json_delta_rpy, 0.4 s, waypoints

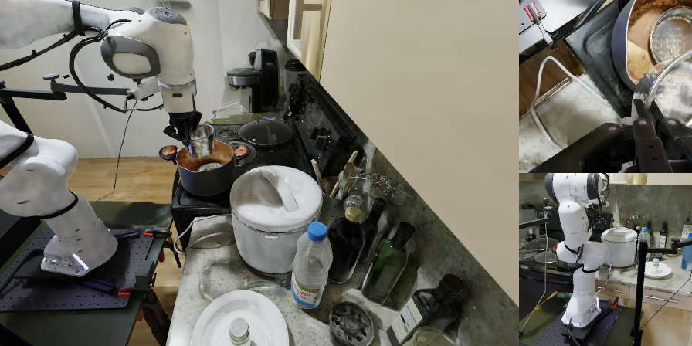R 348 136 278, -12 25 -96, 56 82 14, 4. Camera 556 -519 639, 2 80 -59, 100 -2 0

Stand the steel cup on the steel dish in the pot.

{"arm": {"position": {"x": 0.0, "y": 75.9, "z": -15.8}, "rotation": {"roll": -1.5, "pitch": 1.5, "yaw": -2.3}, "grip": 0.00}}
